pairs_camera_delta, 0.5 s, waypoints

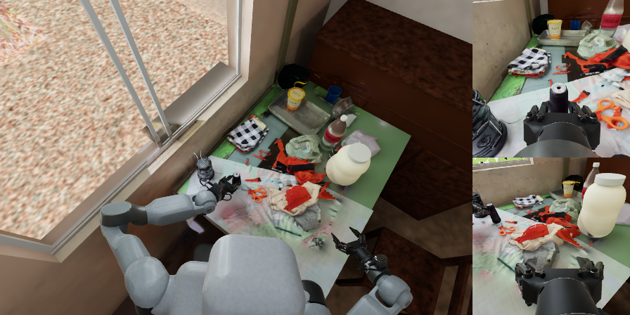R 464 325 1121, -24 -41 88, 96 -25 15, 89. L 0 110 1333, 47 -33 82, 81 52 -26, 44. Camera 1305, 1 -46 -89

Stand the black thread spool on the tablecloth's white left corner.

L: position x=-42 y=+3 z=-42 rotation rx=-0.3 ry=+0.0 rz=+0.6 grip=-44
